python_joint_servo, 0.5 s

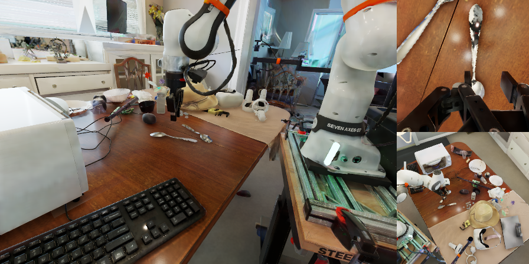R joints -5 17 6 -132 -6 149 -1, 525 14 99, 0 -2 -100, -12 99 -2, 42. Camera 248 651 356, 25 -87 -42, -95 -31 8
arm.servo_j([-0.081, 0.294, 0.105, -2.307, -0.100, 2.609, -0.019])
arm.gripper.move(0.042)

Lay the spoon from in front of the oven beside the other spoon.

arm.servo_j([-0.093, 0.322, 0.112, -2.283, -0.085, 2.619, -0.047])
